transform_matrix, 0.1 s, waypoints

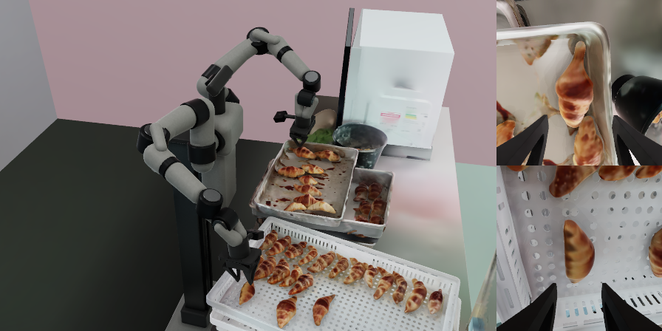R 294 -570 281, 16 -8 -98, 97 -19 18, 37. L 322 126 328, -3 29 -96, 17 94 28, 54. Base. Camera 563 -1493 1318, -22 79 -56, 96 27 0
right matrix: 0.201 0.966 0.162 0.294 0.978 -0.189 -0.084 -0.570 -0.050 0.176 -0.983 0.281; gripper: 0.037
left matrix: -0.986 0.167 -0.026 0.322 0.153 0.945 0.290 0.126 0.073 0.282 -0.957 0.328; gripper: 0.054
base: 0.000 0.000 0.000

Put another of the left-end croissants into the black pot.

right matrix: 0.196 0.966 0.170 0.294 0.979 -0.184 -0.085 -0.570 -0.051 0.183 -0.982 0.280; gripper: 0.042
left matrix: -0.986 0.167 -0.030 0.322 0.151 0.945 0.290 0.126 0.077 0.282 -0.956 0.328
